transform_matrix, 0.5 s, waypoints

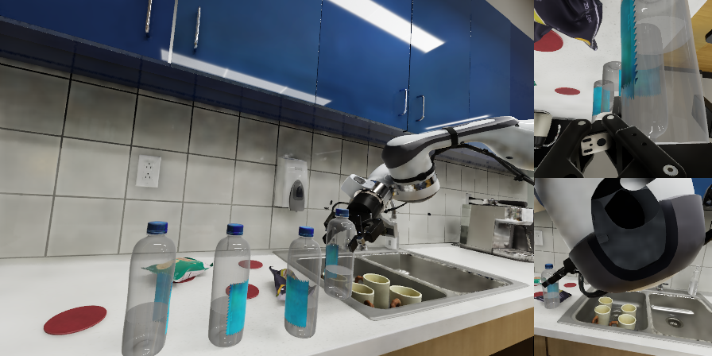R 441 62 162, -18 77 -61, -97 -24 -2, 67. Camera 32 441 271, 91 -40 6, -40 -91 8
matrix: 0.159 -0.971 -0.180 0.441 -0.588 -0.240 0.772 0.062 -0.793 -0.017 -0.609 0.162; gripper: 0.067

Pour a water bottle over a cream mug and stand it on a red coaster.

matrix: 0.152 -0.967 -0.202 0.436 -0.578 -0.253 0.776 0.061 -0.802 -0.001 -0.597 0.175; gripper: 0.026
